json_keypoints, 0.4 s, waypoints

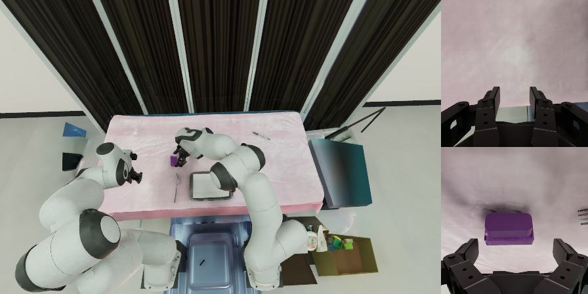R 530 237 48, -12 70 -71, -99 -14 2, 85. L 338 410 171, 0 0 -100, -3 -100 0, 36. Camera -106 -43 1213, 53 0 -85, -1 -100 0
{"right": {"points": [544.7, 153.6, 132.7, 582.4, 244.9, 46.7, 478.6, 229.9, 49.3]}, "left": {"points": [337.6, 410.5, 290.7, 336.7, 382.2, 170.7, 338.3, 438.2, 170.6]}}

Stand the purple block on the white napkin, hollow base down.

{"right": {"points": [548.8, 166.9, 110.6, 590.1, 258.3, 26.4, 485.9, 244.9, 26.3]}, "left": {"points": [337.5, 410.5, 290.9, 336.8, 382.4, 171.0, 338.5, 438.0, 170.8]}}
